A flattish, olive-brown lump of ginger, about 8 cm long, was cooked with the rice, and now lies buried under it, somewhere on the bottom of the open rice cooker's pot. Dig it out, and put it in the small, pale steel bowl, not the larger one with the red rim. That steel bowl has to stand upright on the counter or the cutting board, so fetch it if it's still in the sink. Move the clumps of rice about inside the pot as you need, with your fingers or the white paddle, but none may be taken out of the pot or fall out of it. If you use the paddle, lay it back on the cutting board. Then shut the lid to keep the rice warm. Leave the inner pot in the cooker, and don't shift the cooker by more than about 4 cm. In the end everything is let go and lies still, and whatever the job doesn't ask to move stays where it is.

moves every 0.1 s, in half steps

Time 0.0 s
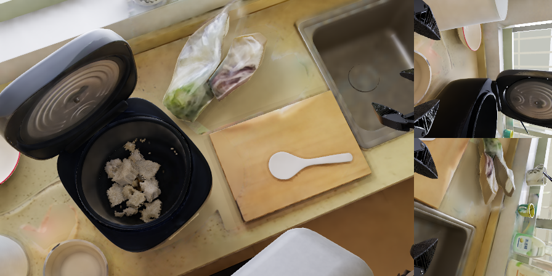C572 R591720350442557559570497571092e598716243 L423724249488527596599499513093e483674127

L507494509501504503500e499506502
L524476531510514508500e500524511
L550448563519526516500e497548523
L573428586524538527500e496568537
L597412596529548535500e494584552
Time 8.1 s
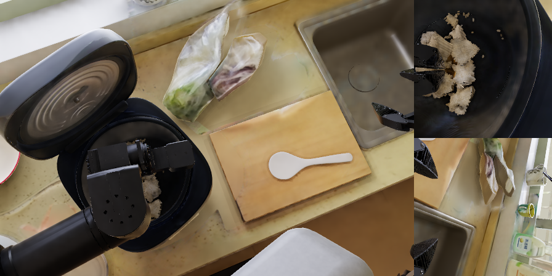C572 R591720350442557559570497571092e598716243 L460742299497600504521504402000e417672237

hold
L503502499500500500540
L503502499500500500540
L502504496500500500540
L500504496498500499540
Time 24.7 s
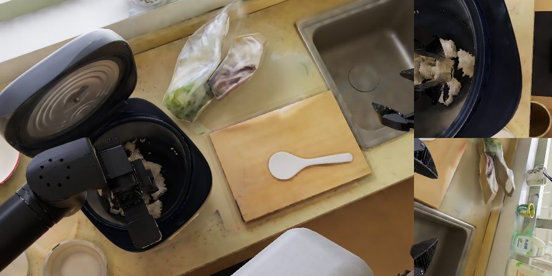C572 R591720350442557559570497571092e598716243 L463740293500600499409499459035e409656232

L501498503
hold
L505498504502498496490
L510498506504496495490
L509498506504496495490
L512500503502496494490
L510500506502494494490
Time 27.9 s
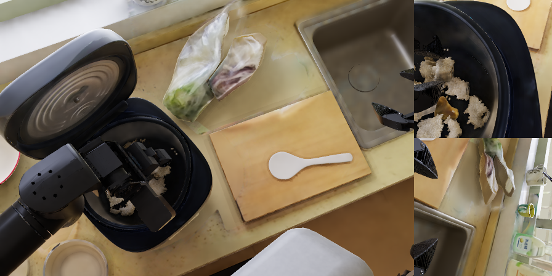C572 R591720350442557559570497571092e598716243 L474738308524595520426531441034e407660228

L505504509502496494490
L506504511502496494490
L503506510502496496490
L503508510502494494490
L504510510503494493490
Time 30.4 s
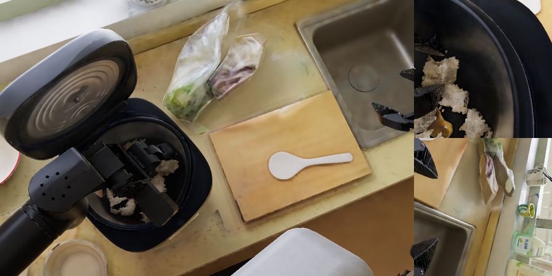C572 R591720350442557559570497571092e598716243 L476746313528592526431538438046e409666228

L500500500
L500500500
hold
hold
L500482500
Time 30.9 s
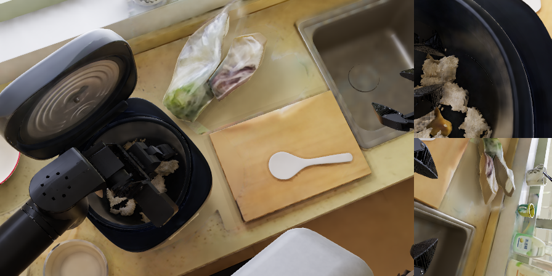C572 R591720350442557559570497571092e598716243 L475746312528593525431537438046e409665228

L497466497
L494454498
L496450500
L494462489500510506500
L491474479497520512500
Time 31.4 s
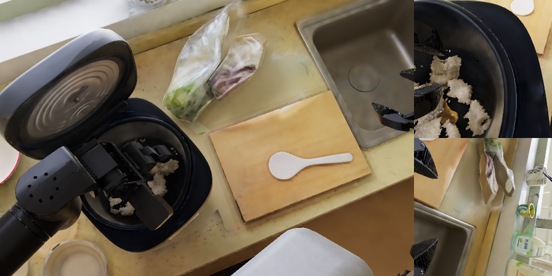C572 R591720350442557559570497571092e598716243 L473739309526594522427534440046e407662226

L493484475495522513500
L491490475494522515500
L489494474493524517500
L486496475493524517500
L483498478493524517500
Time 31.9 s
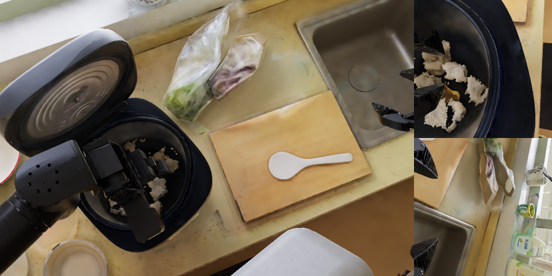C572 R591720350442557559570497571092e598716243 L469738301515598510412518455046e408659229

L479500483494524515500
L477500488495520513500
L479500494495514511500
L484500496496512509500
L492498499498508504500
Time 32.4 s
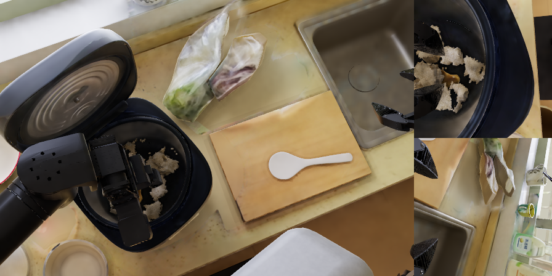C572 R591720350442557559570497571092e598716243 L464740297506600503406506468046e409657233

L493498501498506504500e503506503
L491498501498508504500e505506504
L494500500498510504500
L490500498500508506500
L492500499500508506500
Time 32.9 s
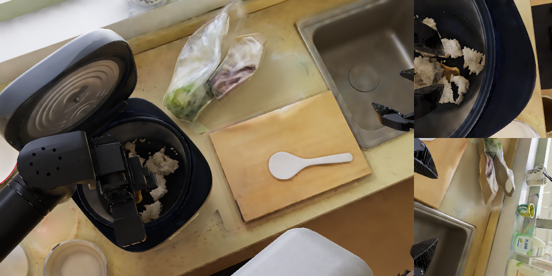C572 R591720350442557559570497571092e598716243 L461741296501600500403501474046e410657234

L498496499
L501494503
L503494503
L503496503
L503496503
L503494503
L501496503
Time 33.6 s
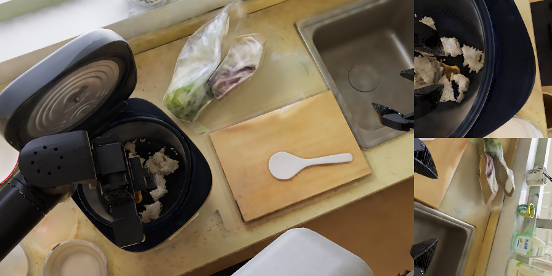C572 R591720350442557559570497571092e598716243 L460740296500600500403500475046e410657234

hold
hold
hold
L501498507501492498511
L499498513501484498511
L495500511502484501508
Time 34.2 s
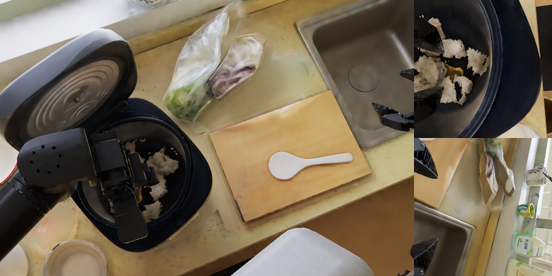C572 R591720350442557559570497571092e598716243 L461740298500600501405501469056e410657234

L494504509501484503514
L496504509499482502512
L497504507500484500509
L498504510500484500500
L495504511500482500500
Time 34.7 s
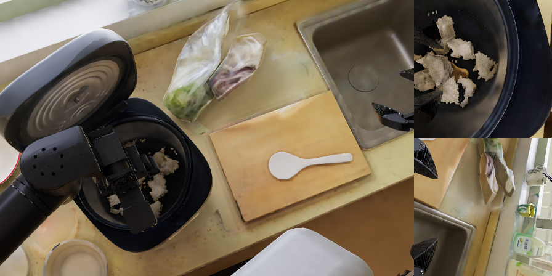C572 R591720350442557559570497571092e598716243 L460740301499600502411500455068e410658234

L496502509502484501500
L496502509502484501500
L496504509499482502500
L495504507499484502500
L499506508500484500500
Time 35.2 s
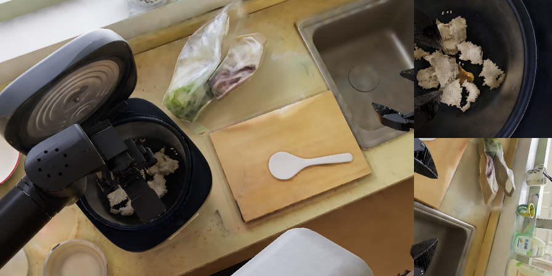C572 R591720350442557559570497571092e598716243 L459740304498600504419500442068e411659234

L496506509502482501500
L497506507500484500500
L499512502500492500500
L499516502
L500516500
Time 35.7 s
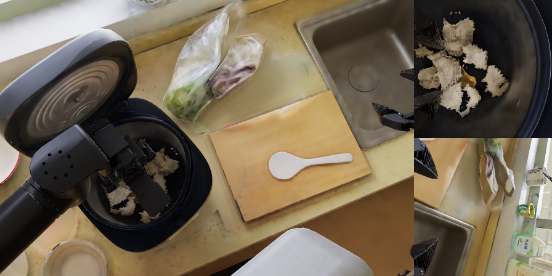C572 R591720350442557559570497571092e598716243 L458742306497600505424501435068e411661235

L499516497
L499518497
L499518497
L499518497
L499518497
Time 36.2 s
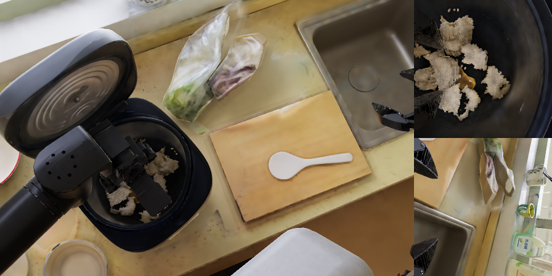C572 R591720350442557559570497571092e598716243 L458745307497600505424501435068e412662235

L500518496
L500518496
L499518497
L497516497
L497512497
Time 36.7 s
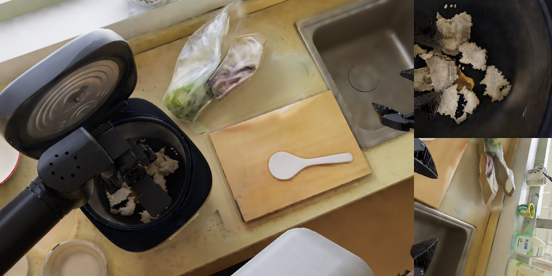C572 R591720350442557559570497571092e598716243 L458748307497600505424501435068e412663235

L499508497
L500506496
L500506496
L500504496
L500504496
L499504497
L499504497
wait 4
L498496499499502502500
L496494498
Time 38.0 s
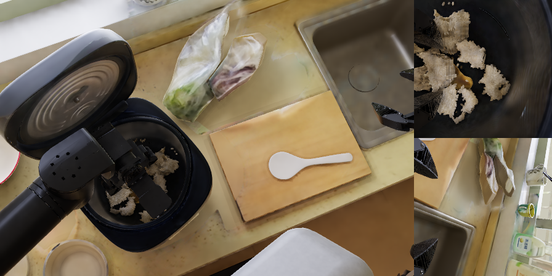C572 R591720350442557559570497571092e598716243 L458749306497600504424500435068e412663235

L498494499499500502460
L499496502499500502460
L499496502500500500460
L497498501500500500460
L497498501500500500460
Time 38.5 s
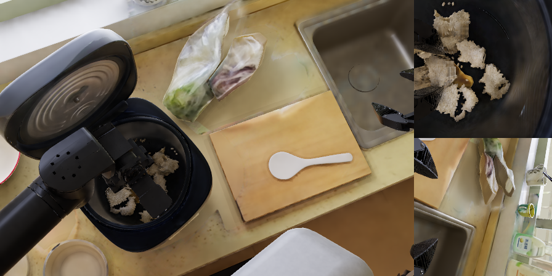C572 R591720350442557559570497571092e598716243 L458748306497600504424500436049e412663235

L497498501500500500460
L500488500
L503476499
L506468500
L510466502
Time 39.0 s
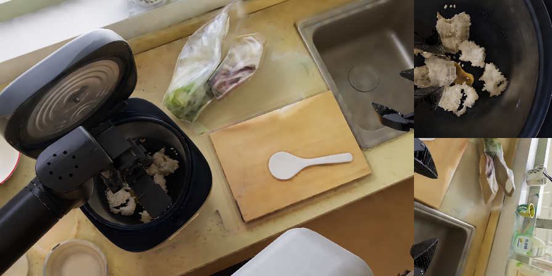C572 R591720350442557559570497571092e598716243 L458744305496600503424499435049e412661235

L510468502
L508468501
L506478502
L503488503
L504496502
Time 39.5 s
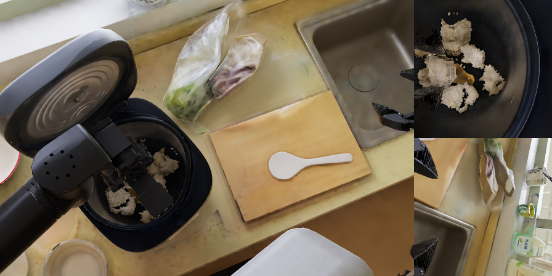C572 R591720350442557559570497571092e598716243 L459740305496600503424499435049e411660235

L504496502
L504496502
L504496502
L501496503
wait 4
L505500498498496499490
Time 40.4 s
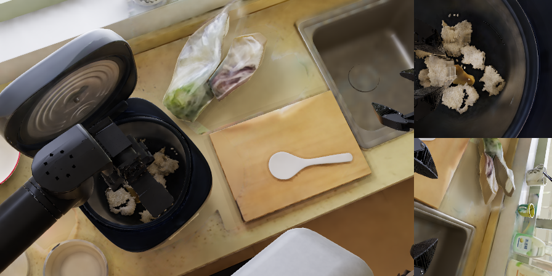C572 R591720350442557559570497571092e598716243 L459739305496600503424499435049e411660235

L513500495497492497490
L515500495498492495490
L516502493497492497490
L516502493497492497490
L516502492497494497490
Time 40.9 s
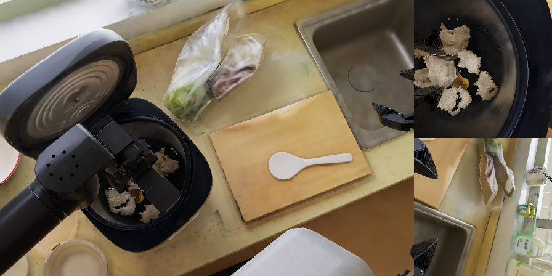C572 R591720350442557559570497571092e598716243 L462739304499600501429500429049e411661235

L514502493497492497490
L518502492498492495490
L516502492498494495490
L516504493497492497490
L516502493497490497490
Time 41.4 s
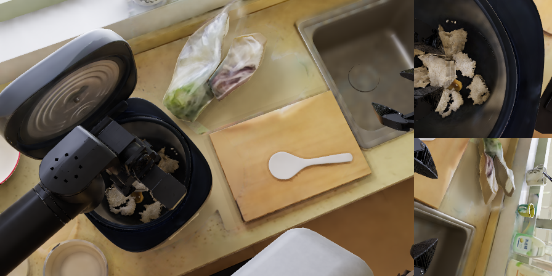C572 R591720350442557559570497571092e598716243 L465739303502600499435501424049e412662235

L516502492497492497490
L516502493499492497490
L516502492498492495490e499494502
L516502492498494495490e499492502
L510502496499492497490
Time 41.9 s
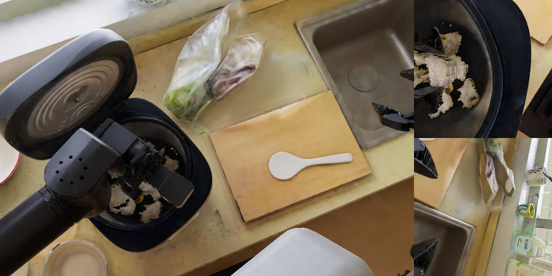C572 R591720350442557559570497571092e598716243 L469739301506600498442502419049e412661235

L514502493497492497490
L514502493497494497490
L516502493497492497490
L516502492497490497490
L516502492497492497490
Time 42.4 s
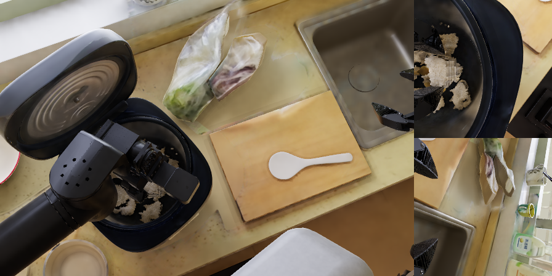C572 R591720350442557559570497571092e598716243 L471739300509600496449501414049e412662236

L516502492498494495490
L516502492498492495490
L515502495499492497490
L515502495497492497490
L518502492498492495490
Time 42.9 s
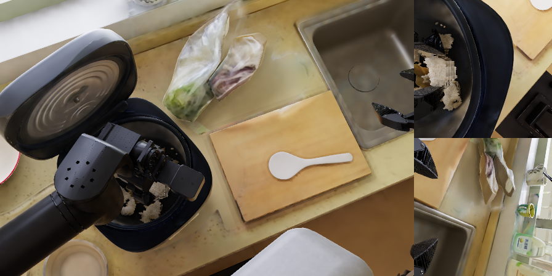C572 R591720350442557559570497571092e598716243 L474738299512599495454501411049e413663236

L516502493500492496490
L516504493498492495490
L513508495496488494490
L513508495497490497490
L510510496
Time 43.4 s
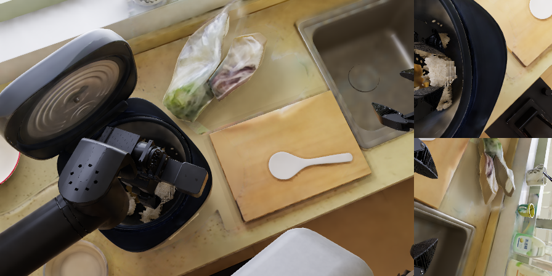C572 R591720350442557559570497571092e598716243 L477739298516599494463501407049e413665236

L510514496
L508514497
L504516495
L503518499
L501516498
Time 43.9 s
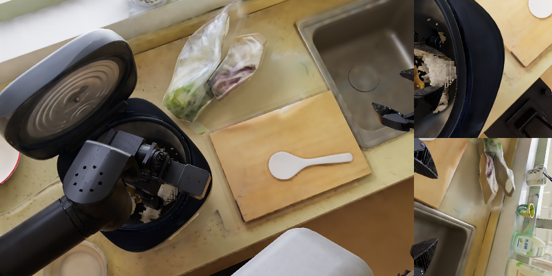C572 R591720350442557559570497571092e598716243 L478742297516599494463501407049e414666236

L501518498
L500500500
L500500500
hold
hold
L500500500500500500514
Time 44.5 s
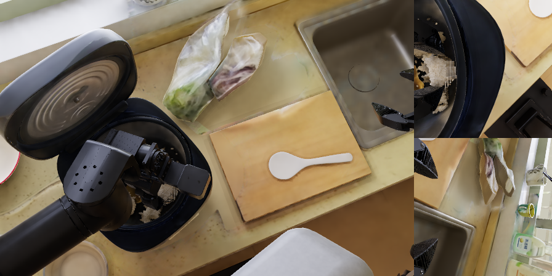C572 R591720350442557559570497571092e598716243 L478742297516598494463501407049e414667236

L500500500500500500511
L500486500500500500509
L497474501
L491462505
L484456507
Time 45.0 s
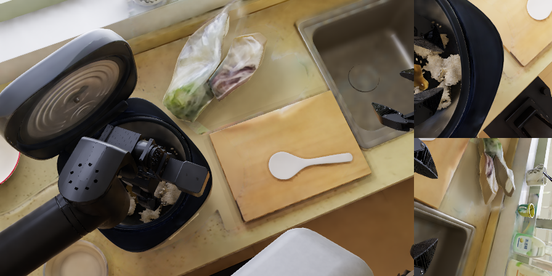C572 R591720350442557559570497571092e598716243 L477737298516598494463500407059e413665236

L489472506
L494490504
hold
hold
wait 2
L496502500502508501500
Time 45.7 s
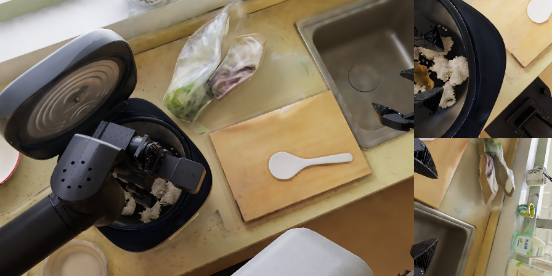C572 R591720350442557559570497571092e598716243 L476734298516599494461501408059e412663236

L491506501503516503500
L486508503503512503500
L487508501503512503500
L484508502505516504500
L488508504503514503500
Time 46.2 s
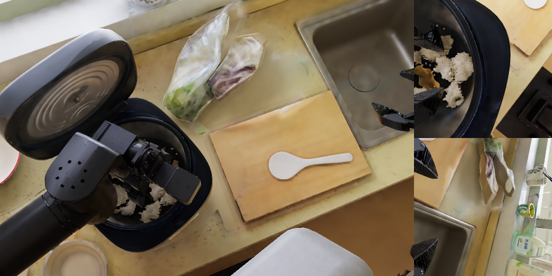C572 R591720350442557559570497571092e598716243 L474736298513599495449503414059e412662235

L486508503503512503500
L486508503505514504500
L488508504503514503500
L488508504503514503500
L485508505504516506500
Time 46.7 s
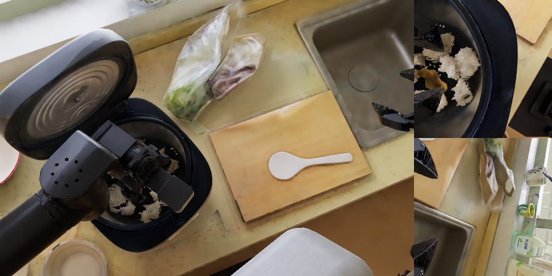C572 R591720350442557559570497571092e598716243 L471737299509600497437503422059e411661234

L488508504503512503500
L488508504503512503500
L486508503503516503500
L488506502503514503500
L485508505503512503496
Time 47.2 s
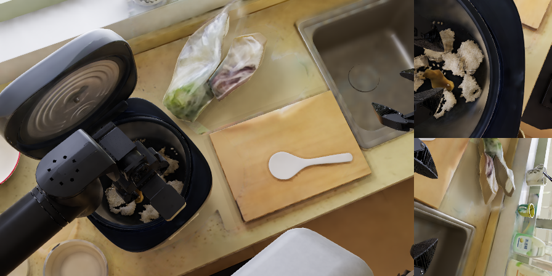C572 R591720350442557559570497571092e598716243 L468739300506600499427503431059e411661234

L486508503503516503500
L488508504503514503500
L488508504503512503500
L486508503505514504500
L488506504503514503500
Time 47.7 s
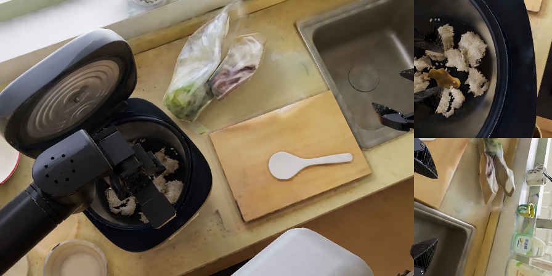C572 R591720350442557559570497571092e598716243 L465741300503600501419503442055e410660234

L488506502503514503500
L487508505505516504500
L488508502503514503500
L488508504503512503500
L488508504503516503500
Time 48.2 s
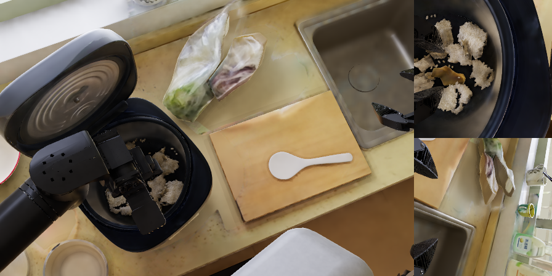C572 R591720350442557559570497571092e598716243 L462742301500600504411502454055e410659234

L488508502503514503500
L490508503503514503500
L490510503503516503500
L490508503503512503500
L495510502501506503500
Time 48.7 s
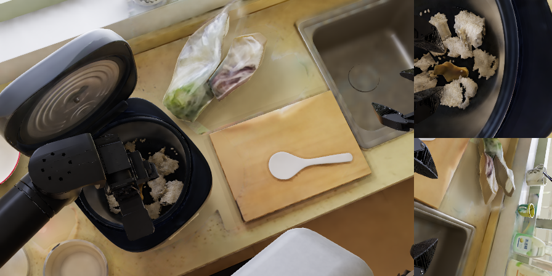C572 R591720350442557559570497571092e598716243 L460744301498600507406500465055e410658234

L497514501
L500514500
L501516498
L501518498
L501516498
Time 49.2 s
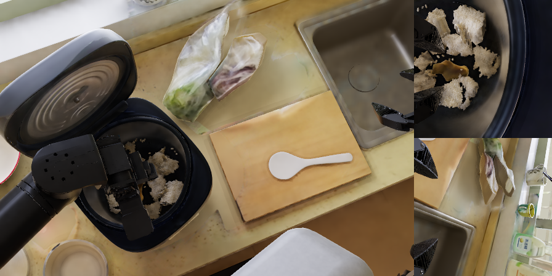C572 R591720350442557559570497571092e598716243 L459747302497600507406500465055e411659235

L503516497
L503516499
L503516497
L501516498
L501518498
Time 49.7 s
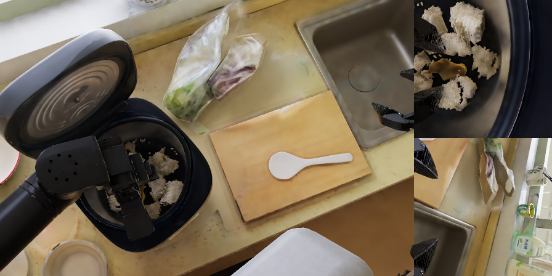C572 R591720350442557559570497571092e598716243 L459749302498600507406500465055e411660235

L501518498
L500520496
L500522496
L499522493
L500500500500500500500
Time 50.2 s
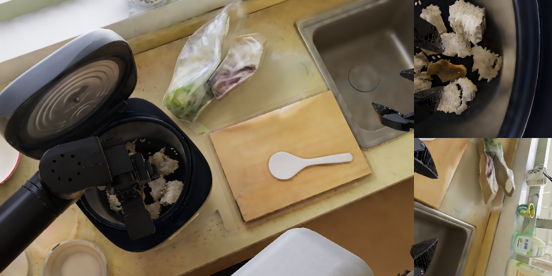C572 R591720350442557559570497571092e598716243 L460751303498600508406501466055e412661235

L500500500
hold
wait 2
L498502499497496501491
L496500498497492501491
L496500500498494499493
